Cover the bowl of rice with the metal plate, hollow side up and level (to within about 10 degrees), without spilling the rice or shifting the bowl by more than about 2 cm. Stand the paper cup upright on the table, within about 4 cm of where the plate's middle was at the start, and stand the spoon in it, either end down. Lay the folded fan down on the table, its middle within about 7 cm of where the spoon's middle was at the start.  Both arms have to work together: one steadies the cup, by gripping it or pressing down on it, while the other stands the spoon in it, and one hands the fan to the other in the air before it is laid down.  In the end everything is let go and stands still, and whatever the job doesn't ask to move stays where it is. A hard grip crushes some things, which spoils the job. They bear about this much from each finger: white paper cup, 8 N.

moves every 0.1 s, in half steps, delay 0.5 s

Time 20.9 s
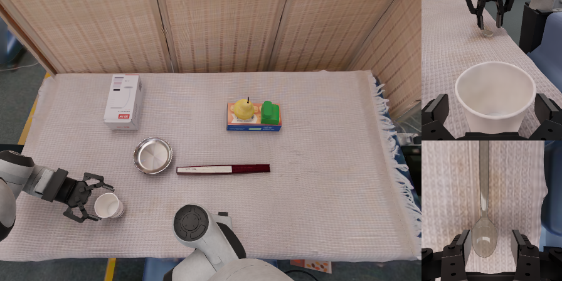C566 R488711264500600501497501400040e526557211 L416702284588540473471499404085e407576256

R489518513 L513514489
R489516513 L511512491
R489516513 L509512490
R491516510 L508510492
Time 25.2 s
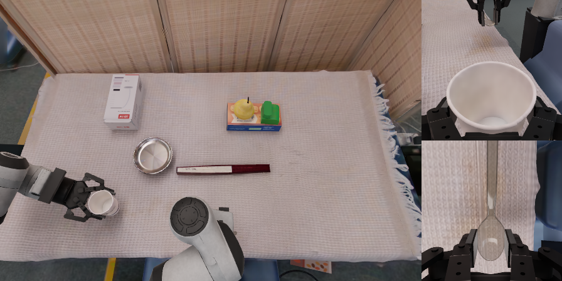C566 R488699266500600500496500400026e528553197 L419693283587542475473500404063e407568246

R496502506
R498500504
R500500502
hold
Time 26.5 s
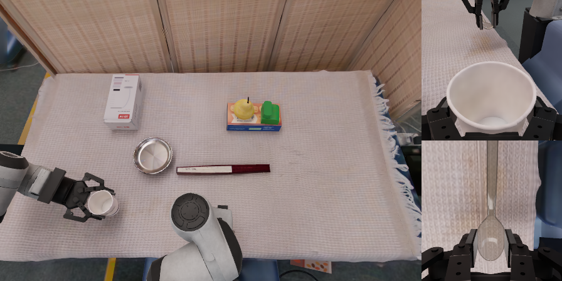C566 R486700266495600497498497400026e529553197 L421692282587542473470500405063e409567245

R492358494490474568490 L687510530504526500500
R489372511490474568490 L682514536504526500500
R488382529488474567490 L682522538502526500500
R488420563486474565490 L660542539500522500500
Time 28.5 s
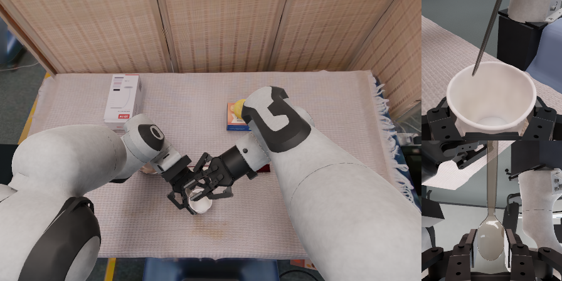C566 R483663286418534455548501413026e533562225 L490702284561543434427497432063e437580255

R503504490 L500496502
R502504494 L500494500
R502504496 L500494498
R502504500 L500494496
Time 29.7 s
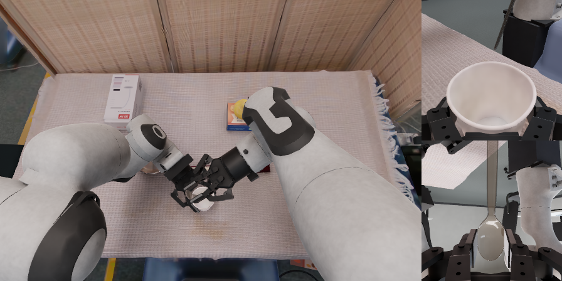C566 R483661285418534455548499412026e534561224 L492704286563542434428500431063e437582257

L498500494
L498502494
L498500496
hold
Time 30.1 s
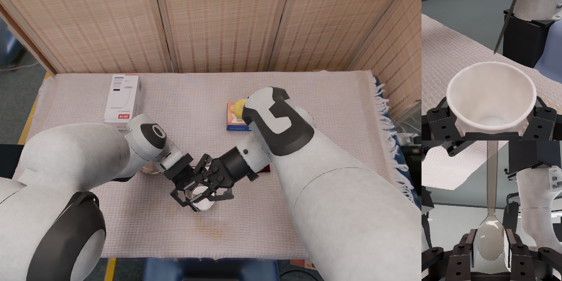C566 R483662285418534455548500412026e534561224 L492704287563542435428500431063e437582257

hold
hold
hold
hold
hold
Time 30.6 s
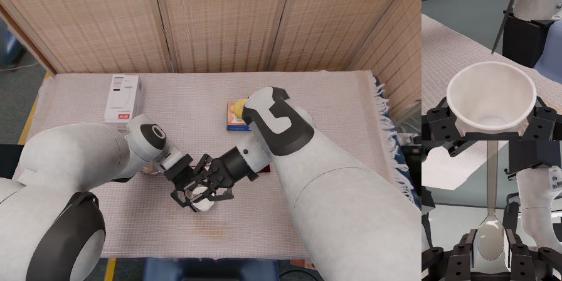C566 R483662285418534455548500412026e534561224 L492704286563542435428500431063e437582256

hold
R500514502 L500504500
R500530502 L500506500
R500552502 L500508500
R498574502 L500510500
R498592500 L500510500
R498600500 L500508500
R498602504502498506490 L502508500
R498598508502500508490 L502508500
R495578512502500508490 L502508500
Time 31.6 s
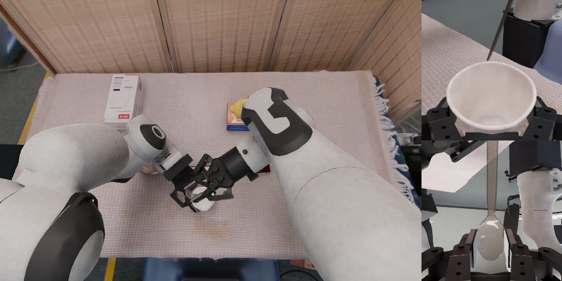C566 R483664285418536455548499412026e533562225 L492704286563542435428500431063e437582256

R493560516504502508490 L500508500
R491544518504504508490 L500506502
R489534517504504508490 L500506502
R489528515504504508490 L502504502
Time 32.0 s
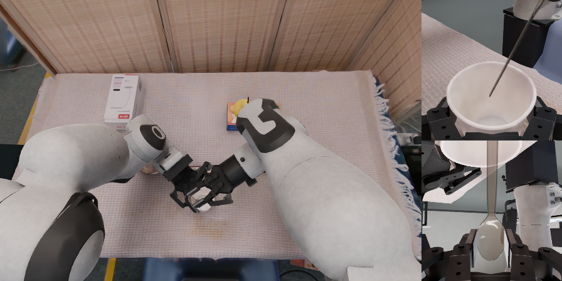C566 R484678283420537453549497413026e531566232 L492704286563543435428500431063e437582256

R491524516504504508490 L502504504
R491522516503504510490 L502504504
R491518514503504510490 L502504504
R491516514504504508490 L502504504
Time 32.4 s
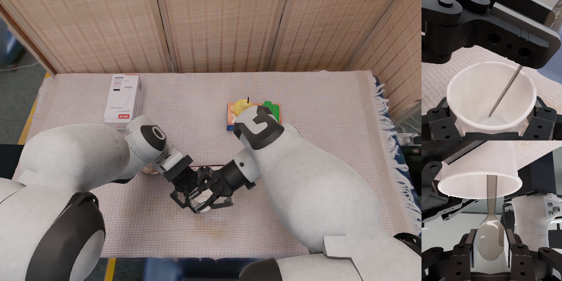C566 R484685283420537453550497413026e530570237 L492704286563542435428499431063e437582256

R491514514504504508490 L502504504
R491514514504504508490 L502504504
R493514510502504508490 L502502504
R496512506 L500502502
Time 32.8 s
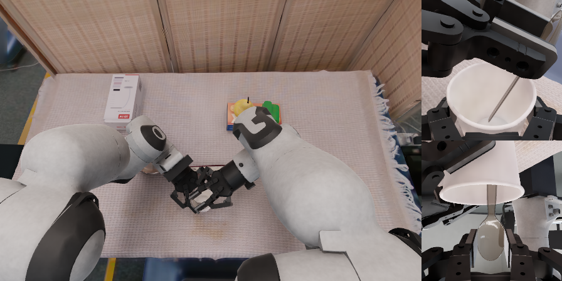C566 R484686284420537453550497413026e530571238 L492705286563542435428499431063e437582256

R498506502
hold
R500492500
R500490500
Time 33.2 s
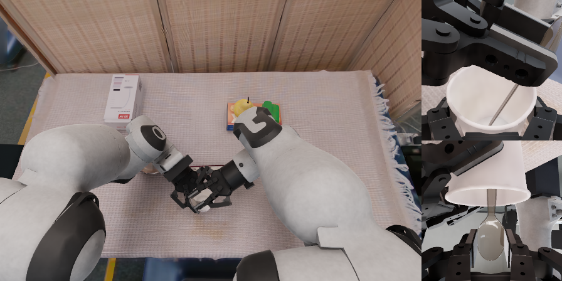C566 R483687285418535454549499413026e530572239 L492705286563542435428499431063e437582257

R500492498
R500494498
R500496496
R500496496
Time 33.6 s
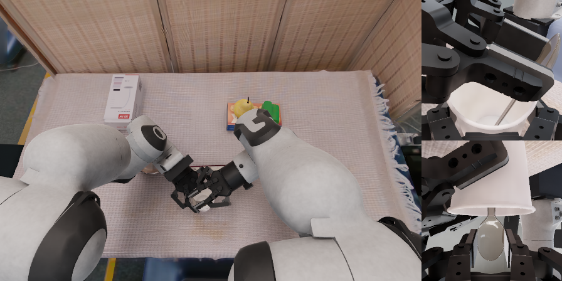C566 R483689286418534455548500412026e530573240 L492705286563542435428499431063e437582257

R500496498
R500496498
R500496498
R500496498500500498523
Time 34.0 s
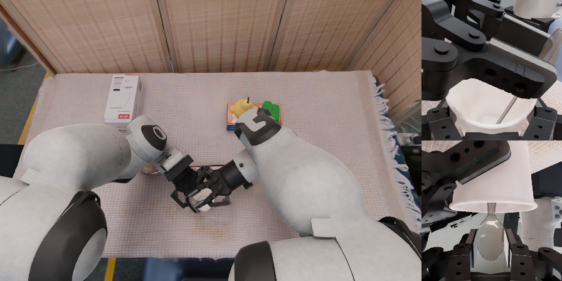C566 R483688286417534455548500412026e530573240 L492705286563542435428499431063e437582257

R500496498500500498523
R500498496500500498523
R500498496500500498517
R500500496500500498506
R500502494
R502502494
R502502496
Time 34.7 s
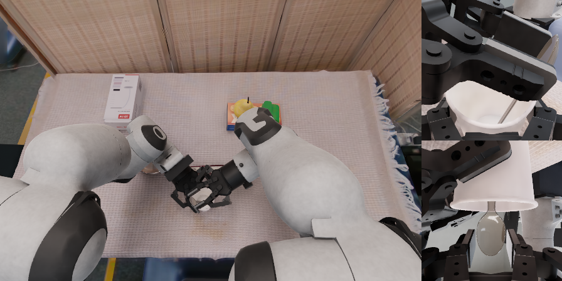C566 R483688286417534455548501412044e530573240 L492705286563542435428499431063e437582257

R502502498
R502504500
R502504500
hold
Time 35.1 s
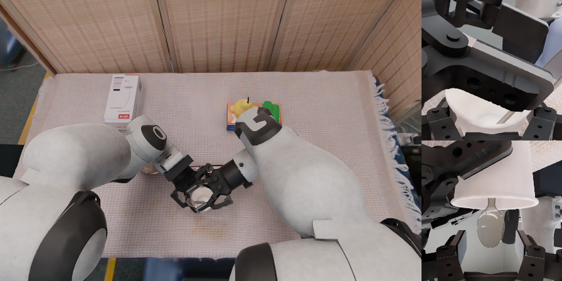C566 R483688286417534455548501412049e530573240 L492705286563542435428500431063e437582257

hold
hold
R523482511500498500506
R547466525500498500506
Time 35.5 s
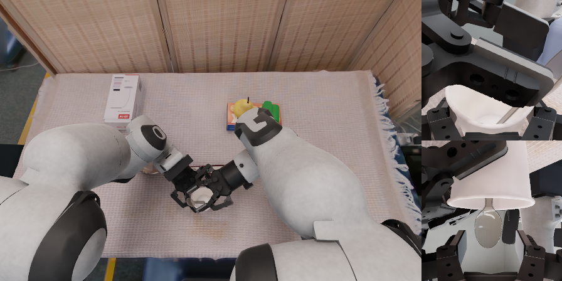C566 R483688286417534455548501412049e530573240 L492705286563542435428500431063e437582257

R574442538507500486506
R591422549512502473500
R591412549523506455500
R580410544529506440500
R566412534536508432500 L500498500500500500522
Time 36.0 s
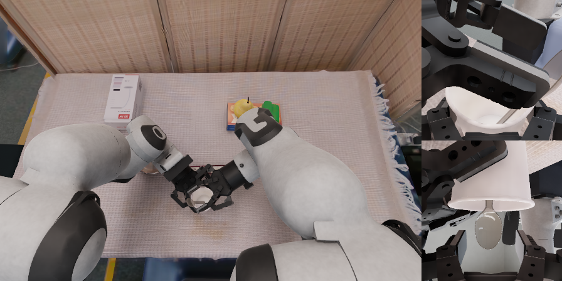C566 R484687286418535455548500412055e531571238 L492705286563542434428500431063e437582257

R555416519536508430500 L500498500500500500522
R552422509536508430500 L481490521500500500520
R554428505534508432500 L462480540500500500507
R552438505531506440500 L438464567504492508500
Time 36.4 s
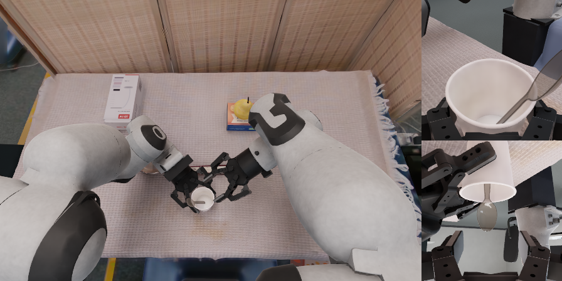C566 R499678294426555461546498411055e534565228 L492705286563542434428500431063e437582257

R546448505527506447500 L421454584507484516500
R534466504520504461500 L428446576510472533500
R526480501514504471500 L445440559514460545500
R516496499507502482500 L471440544517452555500
